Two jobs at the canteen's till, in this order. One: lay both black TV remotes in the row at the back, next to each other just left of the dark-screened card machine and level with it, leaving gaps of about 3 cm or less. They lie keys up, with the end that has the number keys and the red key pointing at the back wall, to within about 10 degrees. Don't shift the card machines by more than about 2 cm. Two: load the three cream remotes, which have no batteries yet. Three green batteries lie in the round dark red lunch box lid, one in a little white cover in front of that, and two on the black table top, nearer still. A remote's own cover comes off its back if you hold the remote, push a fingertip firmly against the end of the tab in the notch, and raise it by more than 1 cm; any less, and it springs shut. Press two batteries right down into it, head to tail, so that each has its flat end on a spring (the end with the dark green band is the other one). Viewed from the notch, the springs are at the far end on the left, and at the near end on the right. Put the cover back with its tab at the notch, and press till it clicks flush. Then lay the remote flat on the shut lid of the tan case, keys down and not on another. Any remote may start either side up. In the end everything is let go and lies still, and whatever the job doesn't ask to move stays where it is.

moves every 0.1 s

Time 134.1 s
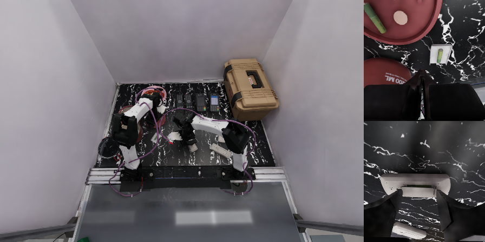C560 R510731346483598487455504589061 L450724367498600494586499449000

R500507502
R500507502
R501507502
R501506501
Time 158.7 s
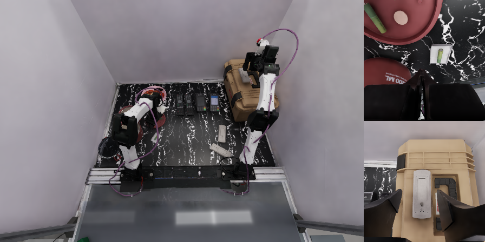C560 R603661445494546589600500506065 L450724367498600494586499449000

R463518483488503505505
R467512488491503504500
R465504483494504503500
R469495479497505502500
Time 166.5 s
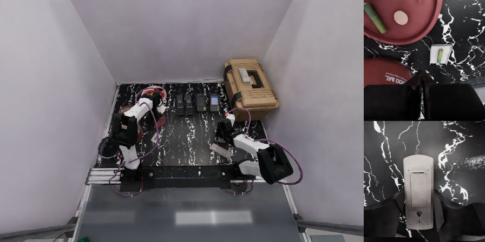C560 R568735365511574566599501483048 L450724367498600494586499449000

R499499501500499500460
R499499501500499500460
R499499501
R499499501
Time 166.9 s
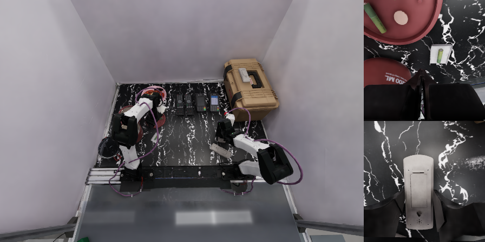C560 R568735365511574566599500484048 L450724367498600494586499449000

R499500500
hold
R499489500
R499477500
R499467500
R499458502
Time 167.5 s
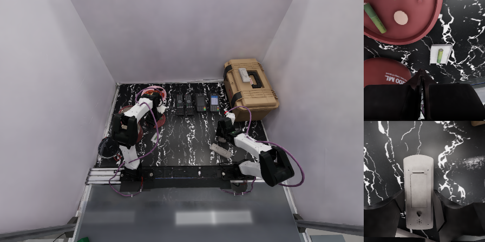C560 R568731365510574566599500484048 L450724367498600494586499449000

R484454496500494500490
R470454487498489499490
R459468483497486499490
R456482482497487499490
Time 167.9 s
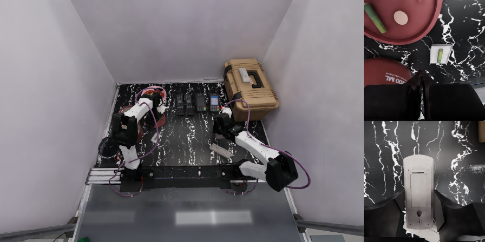C560 R557718363500574567600501498048 L450724367498600494586499449000

R461494484497491499490
R474498489497496498490
R473498495499497499490
R469497499501497500490
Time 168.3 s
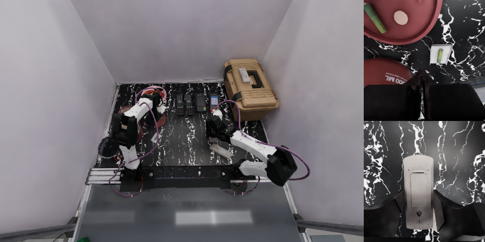C560 R547720359494577563600500509048 L450724367498600494586499449000

R461498500502495500490
R467496502503496501490
R466495506505496502490
R464495509506496503490
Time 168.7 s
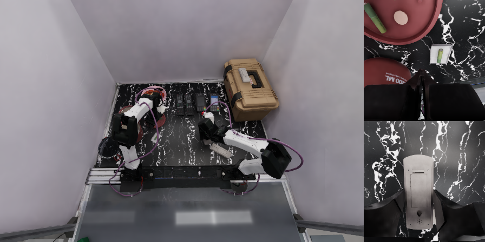C560 R536723356489579560598498520048 L450724367498600494586499449000

R455496511506494503490
R461495509505495504490
R461495512506495504490
R460495513506495505490
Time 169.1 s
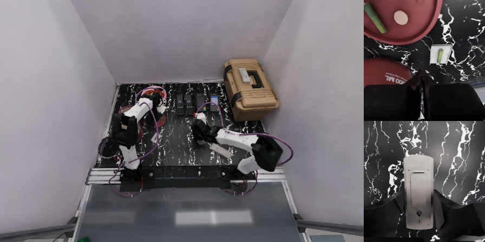C560 R527726356485579559596498527048 L450724367498600494586499449000

R451498513506492504490
R459497511505493504490
R459497512505492504490
R460496513505492504490
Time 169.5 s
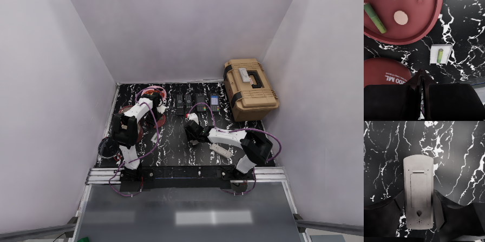C560 R515729358479578559594498535048 L450724367498600494586499449000

R457497514505491504490
R459498511505491504490
R469495508504493504490
R479491507504496504490
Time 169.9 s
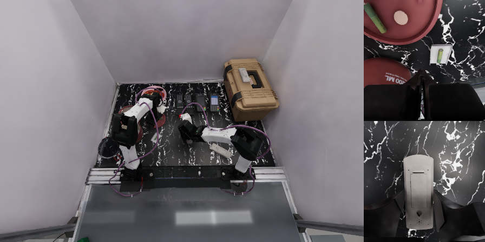C560 R507732360475577558591498542048 L450724367498600494586499449000

R485488506504498504490
R488488505503499504490
R490489504503500503490
R490495504503500503490
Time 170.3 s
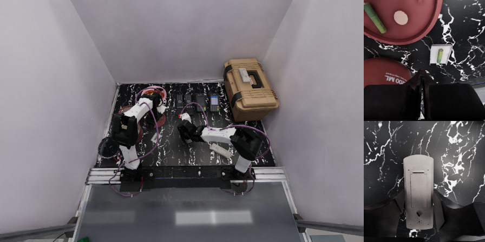C560 R505732361473576559590498543048 L450724367498600494586499449000

R490500504503500503490
R492502504502500503490
R495505504
R497506502
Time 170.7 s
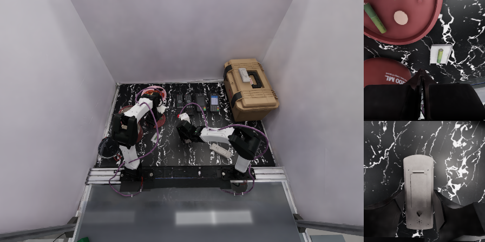C560 R503732361471575560590500544048 L450724367498600494586499449000

R498508502
R500510500
R502512499
R503512498
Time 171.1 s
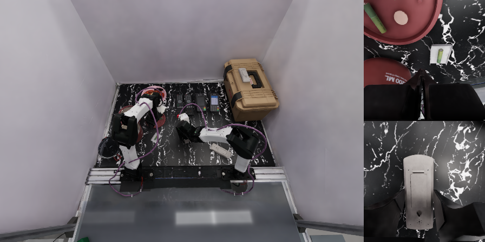C560 R502734362470574560590500544048 L450724367498600494586499449000

R504510498
R503507499
R503505498500501500514
R503505498500501499514
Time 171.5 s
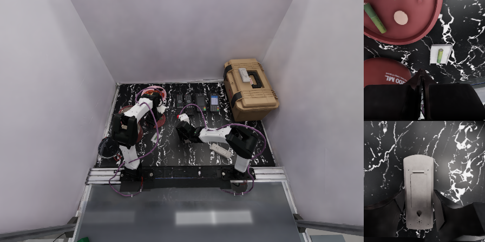C560 R502735362470574560590501544054 L450724367498600494586499449000

R504505498500501499513
R505506498
R505506497
R504505498
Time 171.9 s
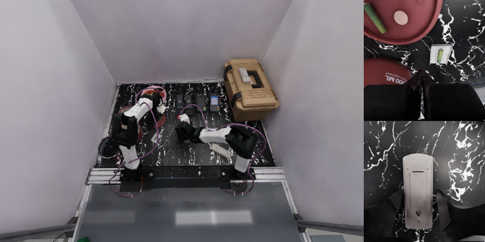C560 R502736362470574560590501544061 L450724367498600494586499449000

R503502499
R503502499
R503502499
R503502499
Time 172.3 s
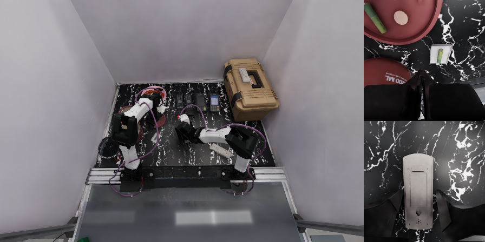C560 R502736362470574561590500544061 L450724367498600494586499449000

R503502499
R503502499
R503502499
R503502499
R502502499
R502502499
R502502499
R502502499
R502502499
R502502499
R502502499
R502502499
R502502499
R502502499
R502502499
R502502499
R501502498
R501502498
R501502498
R502502499
R502491499
R502481499
R501471499
R499460500
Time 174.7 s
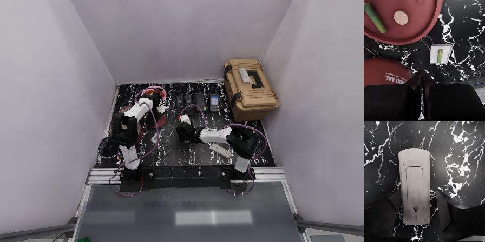C560 R504736361473576559590499543061 L450724367498600494586499449000

R494450503502498502500
R488441507504498506500
R488443508504492504532
R493450506503486500532
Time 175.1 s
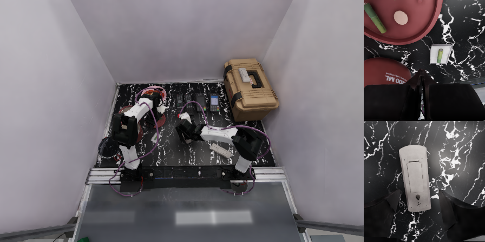C560 R507729359478580556589494544080 L450724367498600494586499449000

R499461504501480495522
R503466504499477493500
R503467504499474493500
R501466504499473494500
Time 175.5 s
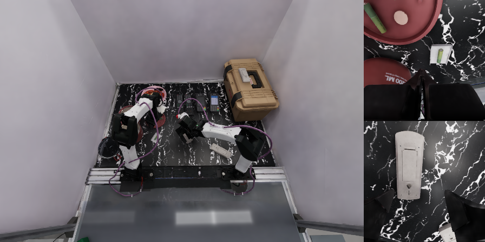C560 R512727357480586547581487558092 L450724367498600494586499449000

R501467503500471495500
R501467503500471496500
R501468504500470497500
R500468505499470498500
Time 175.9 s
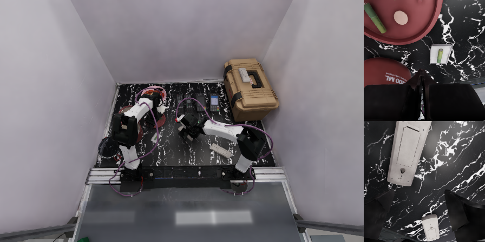C560 R518726355483593533560483578092 L450724367498600494586499449000

R493471507499470500500
R486475508499469500500
R477479510499469501500
R471485512498469500500
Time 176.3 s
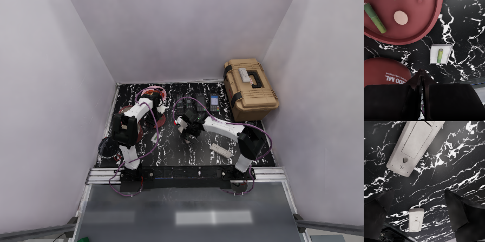C560 R519723354482595525541484590092 L450724367498600494586499449000

R469491512497469500500
R469491511496469500500
R468490510496468502500
R467488510496468503500
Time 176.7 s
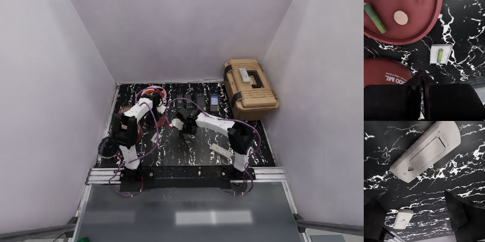C560 R514726356485598511512491599092 L450724367498600494586499449000

R467489509495468504500
R468489508495468504500
R468490507494468505500
R468490506493467505500
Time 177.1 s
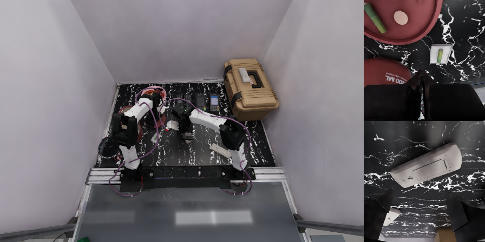C560 R509727358487599501490498599092 L450724367498600494586499449000

R469490506493467506500
R469491505492468507500
R475495503495475508500
R481497501497483508500
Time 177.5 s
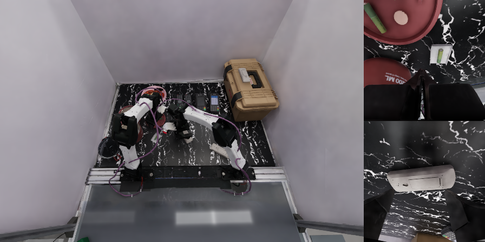C560 R504729360489599489463507593092 L450724367498600494586499449000

R485497500499490508500
R485497502500493508500
R485500502500495508500
R486503502500496508500
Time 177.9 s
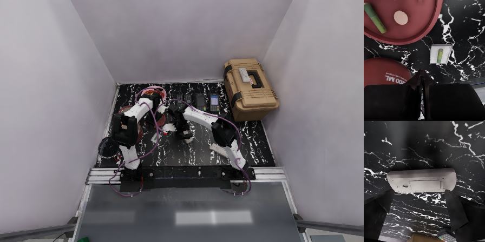C560 R504729360489599487459507591092 L450724367498600494586499449000

R486505501500496507500
R484502503501496508500
R482499504501497509500
R482499505501497509500
R482499505501497509500
R482499504501497509500
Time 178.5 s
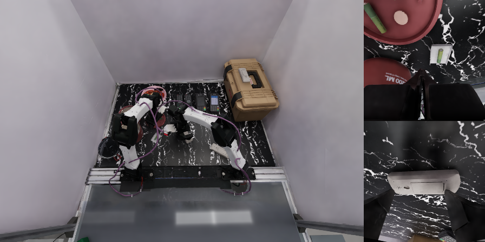C560 R504731359490599486459509591092 L450724367498600494586499449000

R482499504501497509500
R483499504501497508500
R485498503500497507500
R487498502500497507500
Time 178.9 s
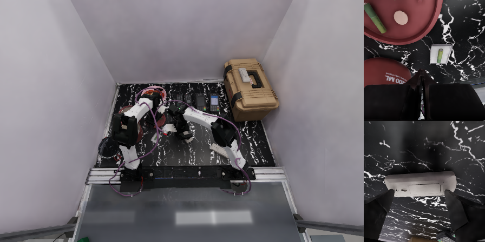C560 R503731360488598487459507591092 L450724367498600494586499449000

R488498501500497506500
R491498501500498504500
R496498501
R500497501
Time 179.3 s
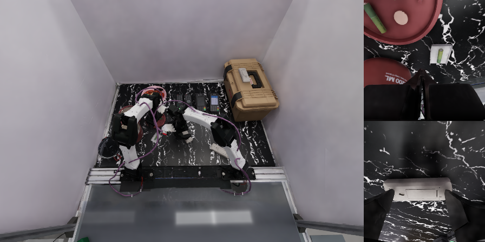C560 R500732360483598486456506590092 L450724367498600494586499449000

R501496501
R501496501
R501496501
R501496501
R501496501
R501496501
R501496501
R500497502
R500497501
R500498501
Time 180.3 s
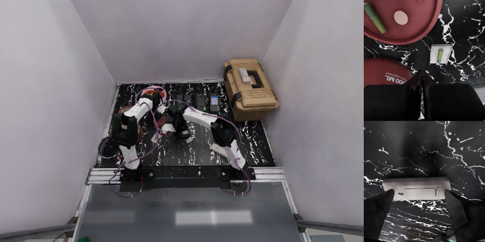C560 R500731360483598487456505590092 L450724367498600494586499449000

hold
hold
R504499500500496500500
R508499499500491500500
R508499499500491500500
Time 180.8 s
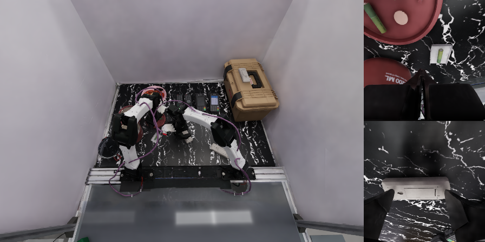C560 R500731360484598487454504589092 L450724367498600494586499449000

R507499499500493500500
R507499498499496500500
R506499498
R506499498
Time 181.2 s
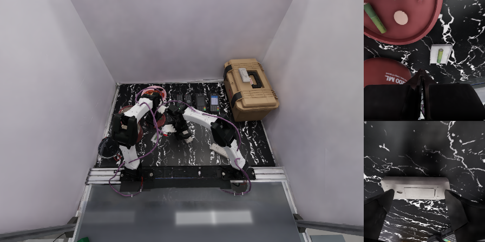C560 R500731360484598486450504586092 L450724367498600494586499449000

R505499497
R505501497
R503503498
R501505500
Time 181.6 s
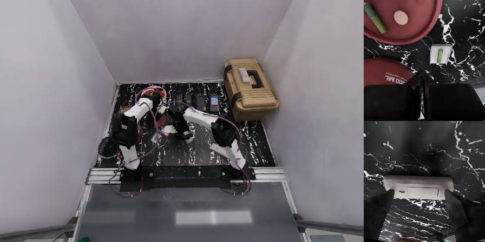C560 R502732359486598485448505585092 L450724367498600494586499449000

R500507501
R500507501
R500507501
R503512498498500499500
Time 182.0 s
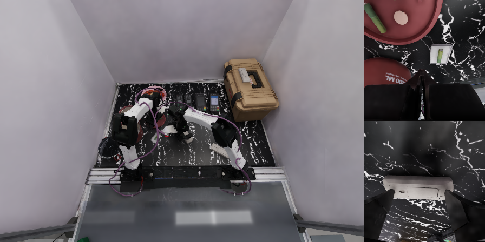C560 R502732359485598486448505585092 L450724367498600494586499449000

R505517496497500497500
R507522494495500496500
R509527492493501494500
R509526492493501494500
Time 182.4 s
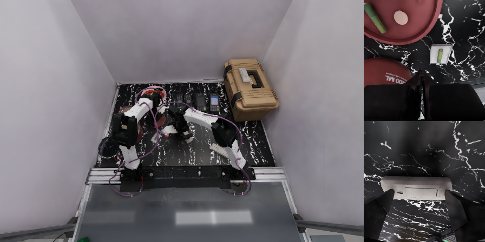C560 R501732360485598487447503585092 L450724367498600494586499449000

R508526492493501494500
R508526492493501494471
R508526492493501494471
R509525491493501494479
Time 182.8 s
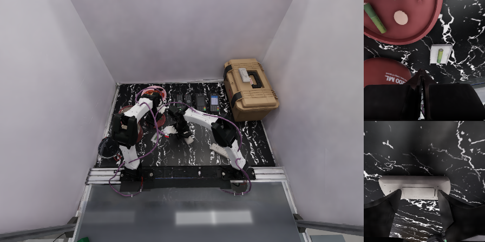C560 R502732359486598486447505585065 L450724367498600494586499449000

R507525493494501495500
R507525493494501495500
R507525493494501495500
R507525493494501495500
R507525493494501495500
R507525493494501495500
R510525490495501495500
R513526487496501495500
R516525484497502496500
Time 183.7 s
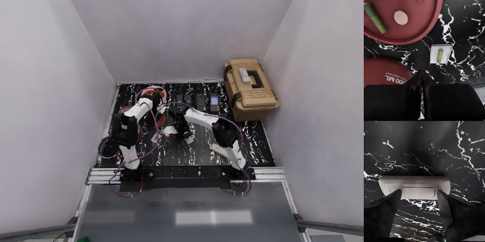C560 R502732359485598487447503585064 L450724367498600494586499449000

R517525483498502496500
R518525483499502495500
R517525482500502495500
R517526482501503495500
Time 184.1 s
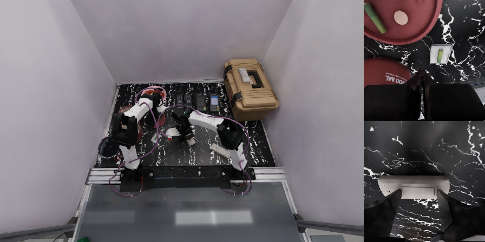C560 R505732356482598490447499585063 L450724367498600494586499449000

R518526481501503495500
R516526484499503495500
R515527485498503495500
R515528486498503494500
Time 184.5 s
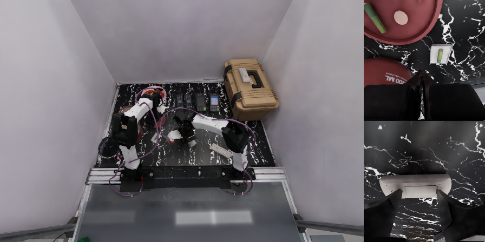C560 R508731354479598496447492585063 L450724367498600494586499449000

R517528484498503494500
R517528483497503493500
R517528483498503494500
R518528483499503494500
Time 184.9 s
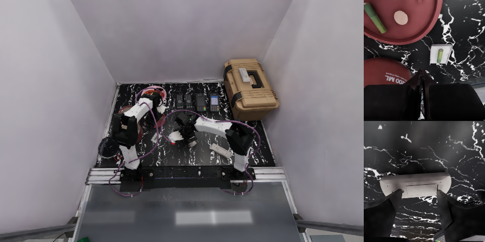C560 R508731353475597502448484584062 L450724367498600494586499449000

R517528483497503493500
R517529484495503492500
R515530486493504491500
R516530486492504491500
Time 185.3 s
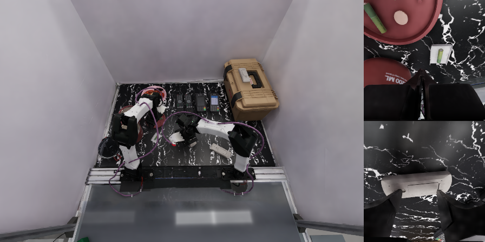C560 R509731352473596505448481583062 L450724367498600494586499449000

R516530485492504490500
R517530485492503490500
R517530485492503490500
R516530485492503490500
R512518489494502493500
R508507493496502495500
R504496496498501498500
R499484501500500500500
R497477502
R493470505502500503500
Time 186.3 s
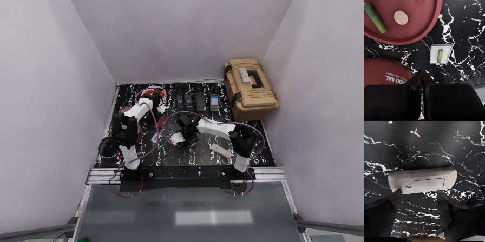C560 R511728351477597503447484584062 L450724367498600494586499449000

R492474506502500503500
R494484504
R494494505495501498530
R493499506489502495530
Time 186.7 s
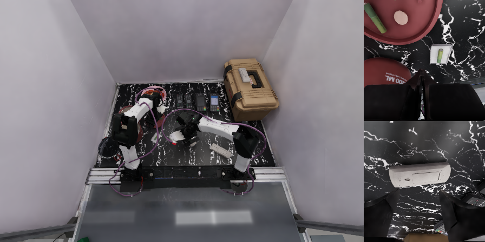C560 R510722351476597503447484583081 L450724367498600494586499449000

R491503508484502493521
R494513505479503490500
R502516499482502491500
R503512495487502493500
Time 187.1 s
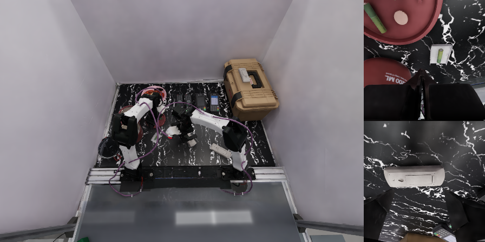C560 R507723355483598491448499586092 L450724367498600494586499449000

R503507493492501497500
R499504497495500499500
R496509500497500500500
R495513501
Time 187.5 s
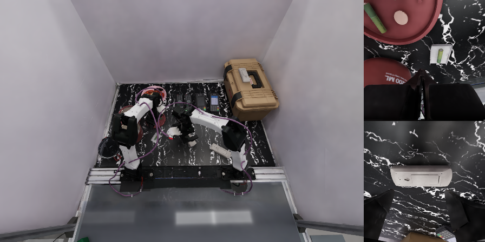C560 R509724353485598487448503585092 L450724367498600494586499449000

R495516502
R496518502
R496520502
R497522501
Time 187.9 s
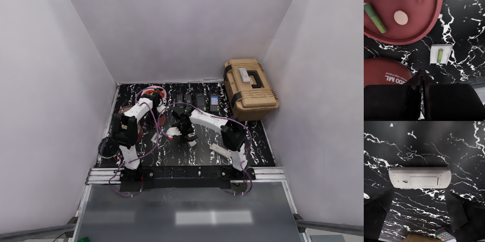C560 R508725353485598487448503585092 L450724367498600494586499449000

R498523500
R498521500
R498517501
R497515501
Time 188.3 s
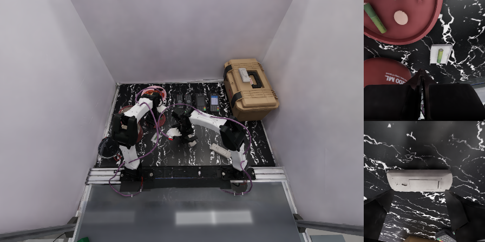C560 R508727353485598487448503585092 L450724367498600494586499449000

R498513500
R498513500
R499513500
R499512499
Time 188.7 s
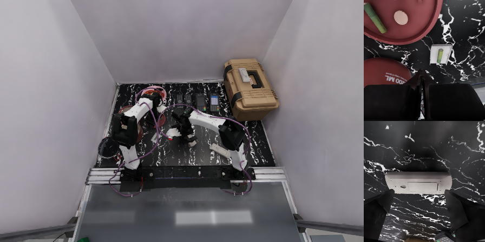C560 R508729353485598486448504585092 L450724367498600494586499449000

R500508500
R500503500
R499499501
hold
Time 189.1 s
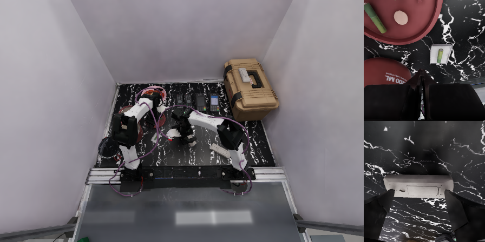C560 R507731353485598486448505585092 L450724367498600494586499449000

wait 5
R500501500
R500504500500499500500
R500506500
R500509501500498500500
R500508500
R500507500
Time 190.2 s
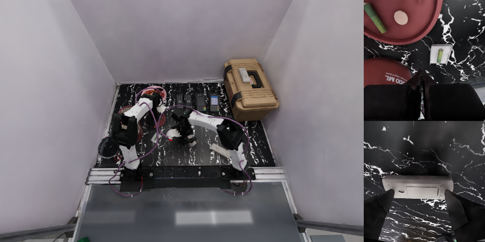C560 R507732353485598486448505585092 L450724367498600494586499449000

R503510498498498499500
R505514496497498497500
R507518494496498496500
R508521492495499495500
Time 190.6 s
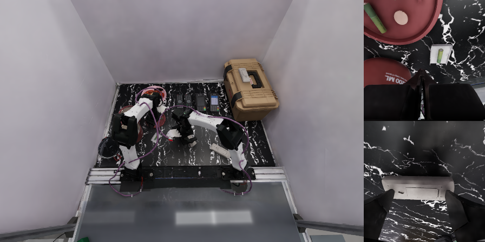C560 R508733353485598485447505585092 L450724367498600494586499449000

R508520493495498495500
R508520493496498495500
R508520493496499495471
R508520493496499495471
R508520493496499495478
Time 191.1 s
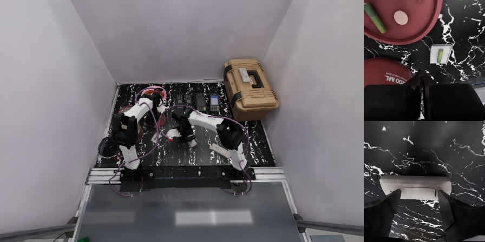C560 R507732353485598485447505585067 L450724367498600494586499449000

R509521492496498494500
R509521492496498494500
R509521492496498494500
R509521492496498494500
R509521491496498494500
R509521492496498494500
R512522489496499494500
R515522486497499494500
R518522483499499495500
